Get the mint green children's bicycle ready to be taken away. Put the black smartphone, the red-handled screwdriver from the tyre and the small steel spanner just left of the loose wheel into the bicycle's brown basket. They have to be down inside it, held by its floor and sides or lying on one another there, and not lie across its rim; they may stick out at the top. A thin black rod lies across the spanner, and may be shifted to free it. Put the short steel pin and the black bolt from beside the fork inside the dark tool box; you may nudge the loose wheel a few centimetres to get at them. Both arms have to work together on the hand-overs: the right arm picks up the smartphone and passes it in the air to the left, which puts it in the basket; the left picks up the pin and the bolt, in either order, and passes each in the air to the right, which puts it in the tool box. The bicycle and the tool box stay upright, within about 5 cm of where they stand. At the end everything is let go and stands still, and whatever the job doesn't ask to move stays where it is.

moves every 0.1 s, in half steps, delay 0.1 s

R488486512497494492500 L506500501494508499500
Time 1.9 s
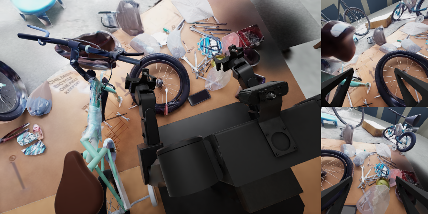C572 R579682387469537587587474542100e636688286 L468677352470535589593532519099e481686235

R478470525496488485500 L512504499488516497500
R466458535507482479490 L513496501487526499491
R459472532512480475490 L516490503487532500491
R458502520510480469490 L514492504486532502491
R457510517510480469495 L518498504485532500500
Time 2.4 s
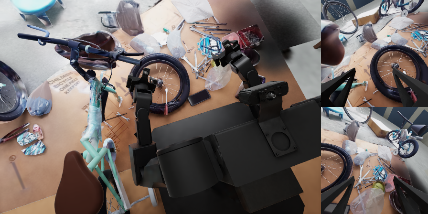C572 R570678391465542584573457553087e637686298 L474679351493548587595531491088e471682235

R461508517512480468492 L517506506486532498493
R459508516513480471494 L513516506486532498495
R461510513513480471492 L509524504483532499493
R462512511512478470495 L510526507483532499495
R463512509513478471492 L509530509484532497493
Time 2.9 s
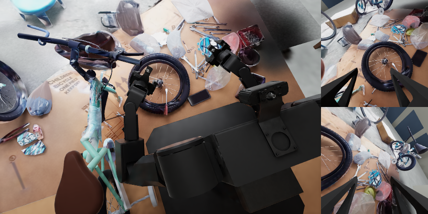C572 R559680393460543581548434558073e638682308 L480682351521559578587526457076e458674240

R465508510515478472494 L507534508482532496495
R463512498514476475491 L506544507478528496492
R466512497515474476494 L502548510478526496495
R470514488514472480492 L504554511475526497493
R472512485515472483495 L499560511470524499495
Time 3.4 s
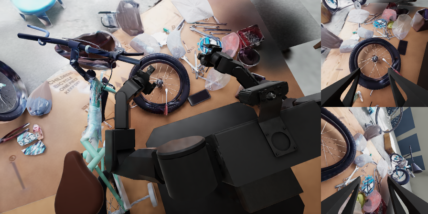C572 R549683391449541576519419556058e641677317 L485692352544570557570513430064e450666251

R479512473514470489492 L495564511467520500492
R483510461513466495494 L492568512466516502495
R497510450510468502492 L493572510463512503493
R502508439506468511495 L500572513463510503495
R505512427500468515492 L500570513464506507493
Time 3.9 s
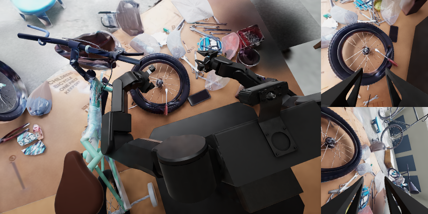C572 R544684381428532561505413550045e648673318 L484707353547585526557493418052e448661268

R508514426496470518494 L495570511461504508495
R510506436491474520491 L492568507462504511493
R511508439485474519494 L486570507463500514495
R508504453483476518492 L486568502466498515493
R510508465478478514495 L478572499465498519495
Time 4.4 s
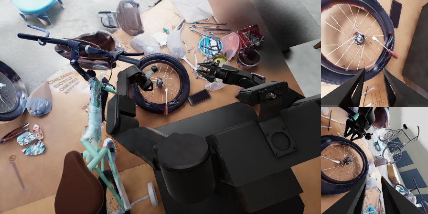C572 R545685365409520537507420559030e657670313 L481724354536593496557475422040e453657286

R507510479478482510500 L470570493470500522500
R509514495478486505500 L464566492475500521500
R506510505483488503500 L468552488480500515500e528472559
R503502517487490500500 L459542479489500515500
R501502516483490499500 L446538473497504516500
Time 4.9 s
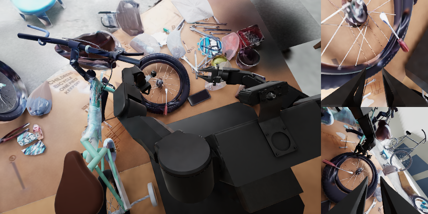C572 R544686359403518518501433574028e659668315 L473738352519596479559472424038e459653298

R500504515483490499500 L443538467500504513500
R502506514489494499500 L449526472499500513500
R502506521488494497500 L446514469507502508500
R498506519480490495500 L446514464517508506500
R496502527482490496500 L438514454519512507500
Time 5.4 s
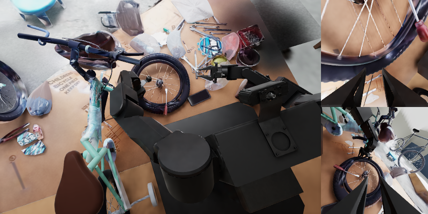C572 R543687360402521505493445583028e657666321 L460742348511599487557483420038e454651295

R492502532480490495500 L442522445522512506500
R489508528477490494500 L456516458522512504500
R488504532482492496500 L466508464519512502500
R482502529480492495500 L478516477514508502500
R481504527478492494500 L490526482508506502500
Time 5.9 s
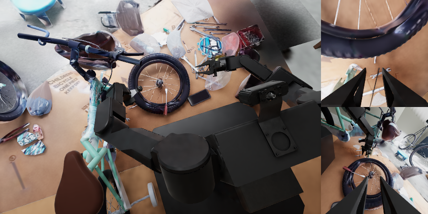C572 R542688364404525490481463591028e652662330 L447746339506600505551501414038e444650280

R483502532485494495500 L498530481504506500500
R488502525488496497500 L495524482
R490502522489496495500 L496522485
R487500518487496494500 L496522489
R484498521488496497500 L496520489
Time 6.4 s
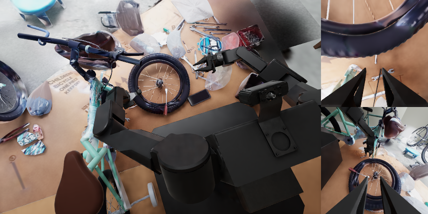C572 R540689368406529481474475593028e646660337 L445750337507600507549503413038e444651279

R485498519490496498500 L504520495
R486500520489496495500 L507520499
R487498518490496498500 L505518498
R488496516 L502512496
R493500510 L502508496
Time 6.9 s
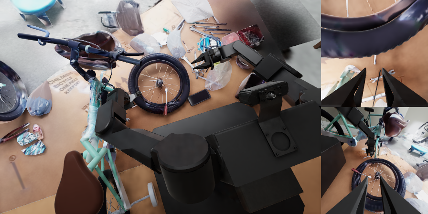C572 R539689371408529475469483594028e642658342 L446753336507600507549502413038e445652280

R495500502 L501506498
R494498504 L503504499
R494496504 L503504499
R495498502 L503504499
R495496502 L503504499
R497496503 L503504499
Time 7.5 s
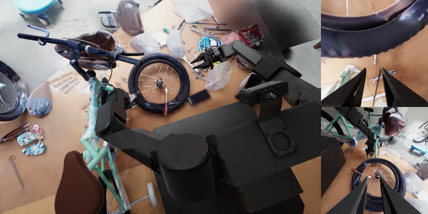C572 R538689371408529475469483594028e641657342 L446753336507600507549502413038e445652280

R497496503 L503504499
hold
hold
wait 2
L504516500
L508530502500496500500
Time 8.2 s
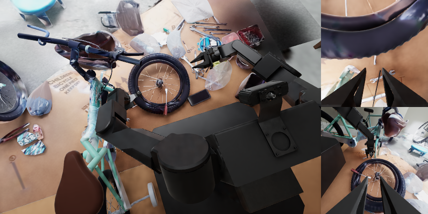C572 R538689371408529475469483594028e641657342 L446754336506600507549503413038e446653282

L511538501
L510536498
L501528494496496500500
L495520497
L495516502
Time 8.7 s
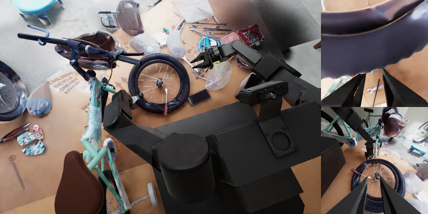C572 R538689371408529475469483594028e641657342 L448763335507600505551501414038e451656286

L497508503
L496502505
L496502509
L496504509
L499502511
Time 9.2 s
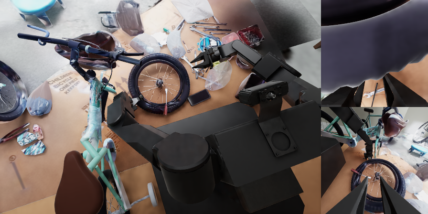C572 R538689371408529475469483594028e641657342 L449767334507600504551500414038e454657289

L496498514
L493496515
L494498513
L494500513
L495500511
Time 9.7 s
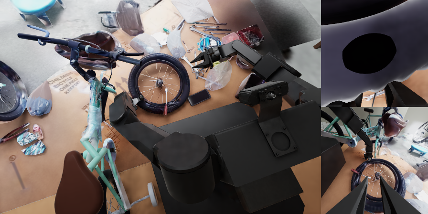C572 R538689371408529475469483594028e641657342 L449767334508600504551499414037e456657291

L498500510
L499498513
L498498514
L498496514
L499498513
L499498513
L498496514
L498496514
L498496514
L498498514
L498498514
L497498512
L497498512
L499498513
L499500513
L498502514
L496502514
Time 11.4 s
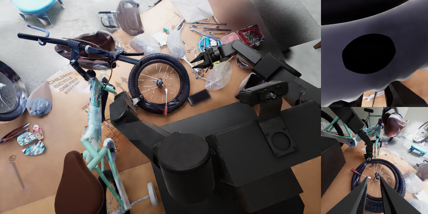C572 R538689371408529475469483594028e641657342 L449767334509600503551499414036e457657292

L497502512
L496498518508498502464
L495498515505498503464
L503496508503500499480
L504496506501500498494
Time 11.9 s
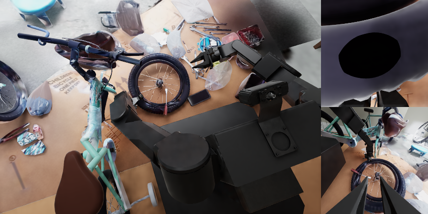C572 R538689371408529475469483594028e641657342 L448767336507600506552501414006e457657293

L504496506501500498494
L503496508502500501495
L502498505
L502498505
hold
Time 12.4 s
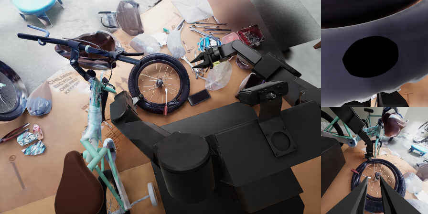C572 R538689371408529475469483594028e641657342 L448767336506600506551502414006e457657292

hold
hold
L494486495
L487472490
L490448482505502489495
L489436471505506485495
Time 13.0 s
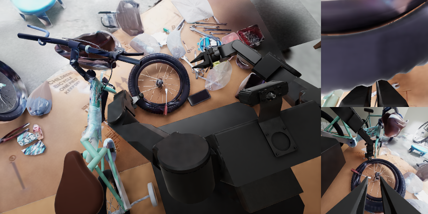C572 R538689371408529475469483594028e641657342 L447762335508599506551501414006e452655287

L514434480511512476495
L543436493516516470495
L566436506518516466495
L577438514518516466495
L583436525519514469495
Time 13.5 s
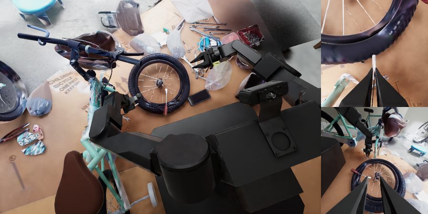C572 R538689371408529475469483594028e641657342 L457747334534593515540500408006e441649275

L583434530519512469495
L588434534518510471495
L588436538514508474495
L590436544516508474495
L590436548516508474495
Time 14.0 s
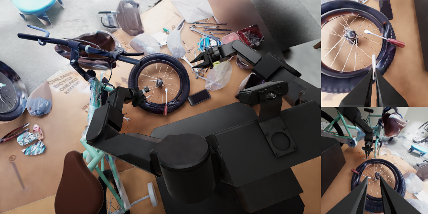C572 R538689371408529475469483594028e641657342 L477732342556580524534504406006e440649274

L601432553518508471495
L601430553517508473495e523524517
L591428551519506473495e524524515
L589422554520504472495
L588426543516506470495
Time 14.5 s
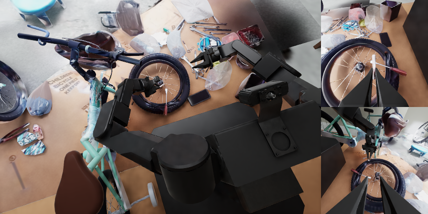C572 R538689371408529475469483594028e641657342 L502714355576558530530510405006e445653278

L585420546518506471495
L583416545518504471495
L580408546521504470495
L565430536516502479495
L546456525509502489495
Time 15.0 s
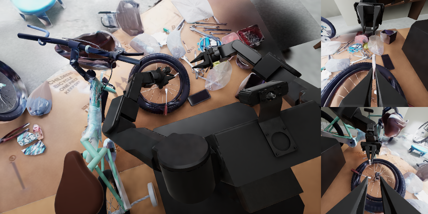C572 R538689371408529475469483594028e641657342 L520699364587536534531515406006e450656282

L531476514505502494495
L524480515504500495495
L520480514504500495495
L518478513504500495495
L515480511
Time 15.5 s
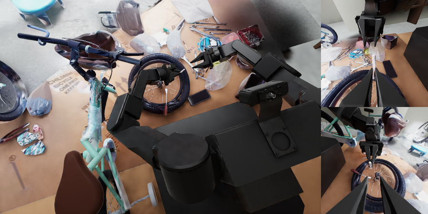C572 R538689371408529475469483594028e641657342 L525697366588533534530516406006e453658285

L516478512504500495495
L516478512504502495495
L517480510504502495495
L510484511
L503488508
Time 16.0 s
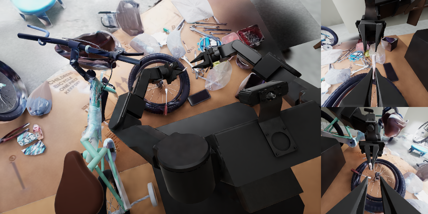C572 R538689371408529475469483594028e641657342 L529695367589531534530516406006e454659286

L499490506
L499492506
L499492506
L499492506
L499492506
L500494504
L501496503
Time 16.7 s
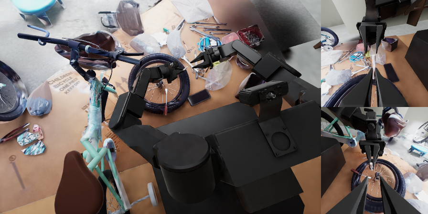C572 R538689371408529475469483594028e640657342 L529694368589531534530517406006e454659287

hold
hold
R485496489
R473494481
R468488474
R480488477
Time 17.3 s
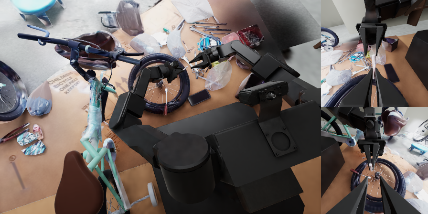C572 R534688370408530476470484594028e639658342 L529693368589531534530517406006e454658287

R485494480
R485498484
R481494480
R484494482
R488496483
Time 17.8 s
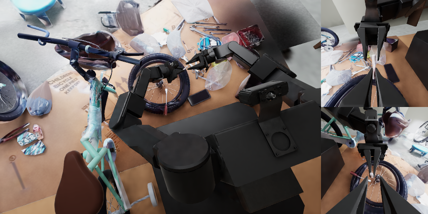C572 R531688368408530475469483594028e637660342 L529693368589530534530517406006e454658287

R488498483
R484496482
R485494484
R492496488
R498498490
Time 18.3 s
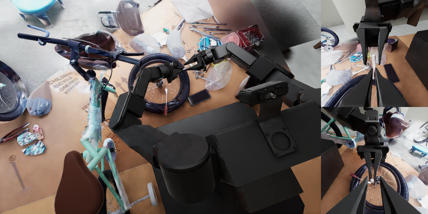C572 R528687367408530475469483594028e635661342 L529693368589530534530517406006e454658287

R500498491501498503473
R500498491501498503473
R499500493502500501488
R499500493502500501495 L502502496
R499500493500498500495
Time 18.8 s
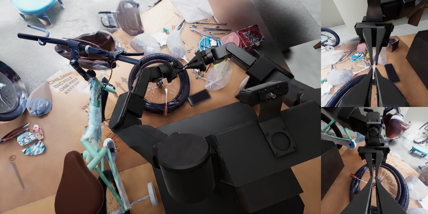C572 R528687367407529475470483594007e635661342 L528693368589530535531517406006e454658287

R500498496500498500495
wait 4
L500500500500500500517
L500500500500500500516
L500502500498500499513
R501504503
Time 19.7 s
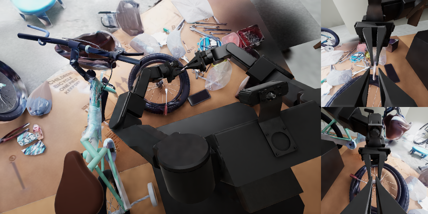C572 R528687366408529475469483594007e636661342 L529693368589530535531517406021e454658287

R501504503 L497504501
R501504503 L496504500
R501504503
R531498510 L469504490499498502500
R558494518499502497495 L442506482497496503500
R554500522501504494495 L445508486496496505500
R563508525502508490495 L441522488494490508500
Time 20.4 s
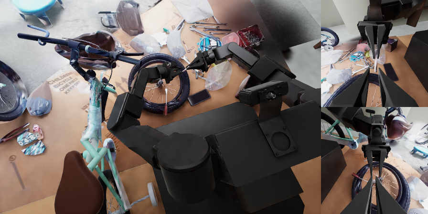C572 R534687367408531474469484594007e639660341 L522694366588532535531516406021e452657285

R566514515501508487495 L446538488491488511500
R578520512500510487495 L440546483486486511500
R564516514501510489495 L448540485488488508500
R559516512501508489495 L447548486490486508500
R560516508500508487495 L445554490488484512500
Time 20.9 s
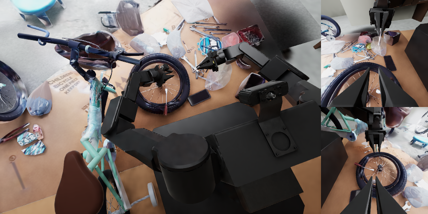C572 R547693369411540480472487595007e649657338 L513700365583540539538512408021e448656280

R575522508499510482495 L435564483483482512500
R565518512501510487495 L445550486487484509500
R559514510501510487495 L446548488487484509505
R564516505500508485495 L444550492487484509505
R577520505499510484495 L433562489486480511500
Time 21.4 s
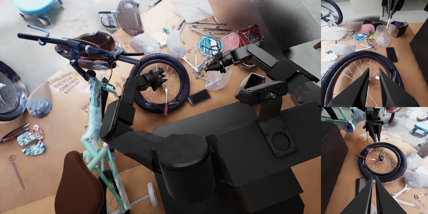C572 R560699370416552485477492597007e657654334 L503711364574551544547507412025e447656277

R563514511500510487495 L444552487487484509500
R560510508501508487495 L446552484488486508500
R564510505500508487495 L441552490487484509500
R582518503499510482495 L431564488483482512500
R565514508500510487495 L447548486488486508500
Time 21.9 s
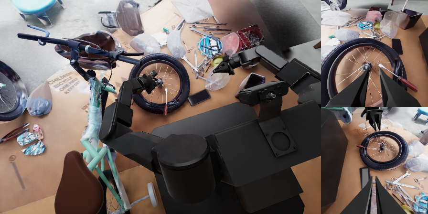C572 R576705370423563490483496599007e665650330 L491722363564561547557503418025e447657276

R559508505500508487495 L447548486490486508500
R564510505500510485495 L441554484488482512500
R582514505499512482495 L430564479483480512500
R566510504500508487495 L450548479488486508500
R559506505501508487495 L446544478490484508500
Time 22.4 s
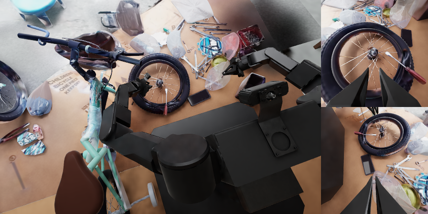C572 R591710370432573493490499599007e672645326 L479732361553569549567501426025e447657275

R567512507500510485495 L439544474489482510500
R586516500498512481495 L430554466486480511500
R567508507500510487495 L444540470490484508500e501510478
R563506507500510487495 L441532462492482507505e496510465
R572512507499512482495 L432530456491480509505
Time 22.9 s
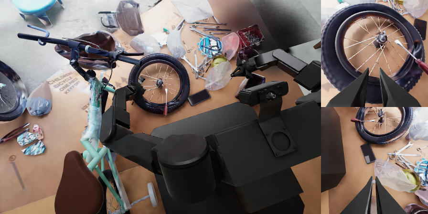C572 R603714370440580497496501600007e677641323 L468739359542575551576502435027e447658272

R590514502498514479495 L426534442489480510500
R568508505500510485495 L446520460493484506500
R566506506500510485495 L455516459495486506500
R574510506500514480495 L454516457497484507500
R595512500499516478495 L448520441495484506500
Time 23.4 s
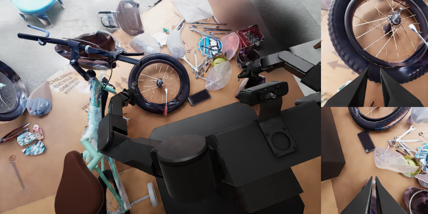C572 R618718369453588500504502600007e681637320 L456744350529580552584504446029e445659265

R572506502499510484495 L456518451496488505500
R566504504499510484495 L475518473498494504500
R574508506500514480495 L486522487499496502500
R589510499499514478495 L483530484
R574504501499512484495 L486532483497496503500
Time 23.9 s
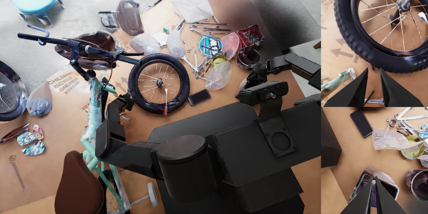C572 R634722367467594502513502599007e684633318 L449748343525581553588505452029e444659260

R555506505501510487495 L491528485497496503500
R546512506501510489495 L499522488
R546514501499508488495 L501522489
R542512504501506489495 L499520488
R535510501500504491495 L497518488
